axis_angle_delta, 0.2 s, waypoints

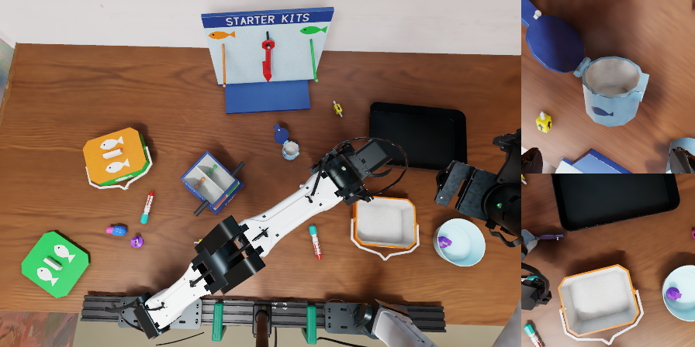R 261 -333 365, 44 -14 -89, -30 -95 0, 97. L 379 -171 90, 47 -10 -88, -50 79 -36, 66. Camera 145 6 874, 25 1 -97, 3 -100 0

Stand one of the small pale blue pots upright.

right position: 0.0 0.0 0.0; rotation: 0.44 -0.85 -0.29 0.1
left position: 0.0 0.3 -0.3; rotation: 0.86 0.43 0.26 0.5; gripper: 6.6
